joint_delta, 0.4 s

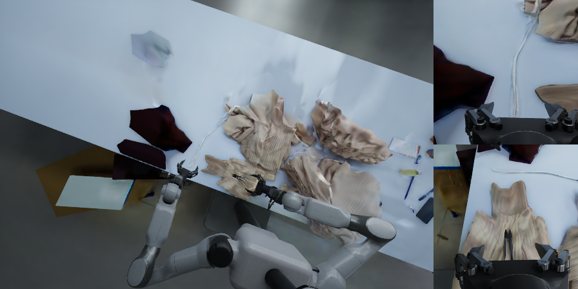R joints 25 56 -89 120 74 -24 3, 281 133 124, 0 66 -75, 100 0 0, 88. L joints 145 -40 -88 -118 -60 30 12, 265 504 121, 60 -5 -80, -6 -100 1, 88. Camera 345 355 1385, 7 3 -100, 35 -94 -1

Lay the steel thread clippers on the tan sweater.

R503497500502500500498501 L509500494498497498499501
